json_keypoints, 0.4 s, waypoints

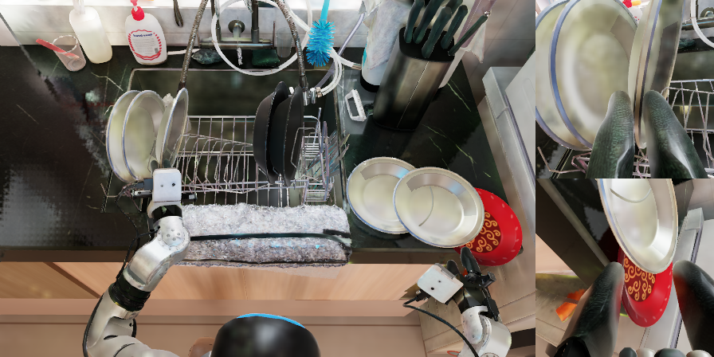R 291 -336 92, 90 0 -44, 41 -35 84, 31. L 390 256 142, 92 38 -10, 35 -90 -24, 7. Camera -5 -7 864, 48 6 -88, 13 -99 1
{"right": {"points": [183.3, -336.0, 143.9, 280.9, -327.5, 70.2, 301.7, -345.2, 113.2]}, "left": {"points": [279.8, 210.3, 153.6, 394.8, 244.1, 138.5, 385.1, 268.9, 145.2]}}

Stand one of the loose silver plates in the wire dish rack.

{"right": {"points": [183.3, -336.1, 143.9, 280.9, -327.5, 70.1, 301.7, -345.3, 113.2]}, "left": {"points": [280.1, 222.4, 149.8, 393.8, 256.9, 129.9, 386.9, 275.5, 132.6]}}
